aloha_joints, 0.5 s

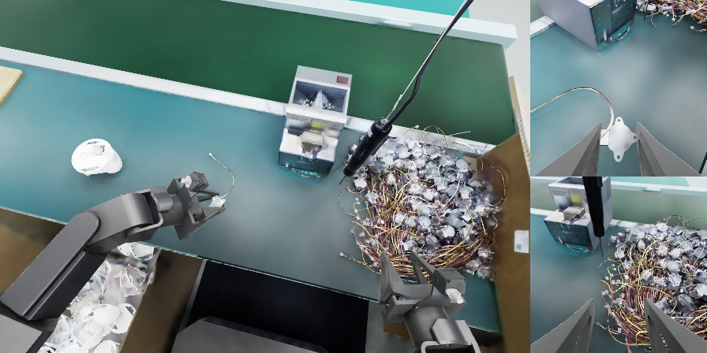R joints 4 15 8 -108 -14 3 37, 428 -183 134, 87 23 -43, 26 -97 0, 48. L joints 18 -30 -24 80 33 -35 -35, 470 167 73, 50 -60 -62, -77 -64 1, 33. Camera 319 25 619, 39 10 -92, 23 -97 0
[0.320, -0.530, -0.426, 1.404, 0.576, -0.602, -0.611, 0.33, 0.067, 0.256, 0.142, -1.892, -0.251, 0.044, 0.651, 0.48]

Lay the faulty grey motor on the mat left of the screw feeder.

[0.464, -0.413, -0.426, 1.182, 0.509, -0.508, -0.590, 0.26, 0.067, 0.256, 0.142, -1.892, -0.251, 0.044, 0.651, 0.49]
